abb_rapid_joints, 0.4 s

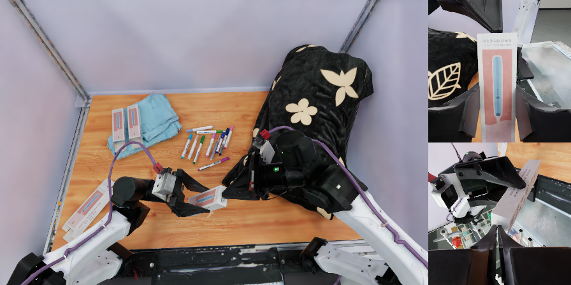R joints 41 66 74 -45 -34 70, 141 -21 338, 13 86 -49, -12 -48 -87, 0. L joints -32 63 24 59 67 -19, 141 30 270, -16 -98 13, -99 17 3, 48. Camera -34 21 902, 49 -2 -87, -2 -100 1
T_ROB_R: MoveAbsJ [40.8,65.5,74.5,-45.4,-34.1,69.9], vmax, fine, tool0;
T_ROB_R: g_MoveTo 0.0;
T_ROB_L: MoveAbsJ [-31.6,63.4,24.5,58.8,66.9,-19.4], vmax, fine, tool0;
T_ROB_L: g_MoveTo 47.8;

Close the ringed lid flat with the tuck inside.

T_ROB_R: MoveAbsJ [39.5,66.0,77.8,-48.6,-35.4,67.3], vmax, fine, tool0;
T_ROB_L: g_MoveTo 37.0;
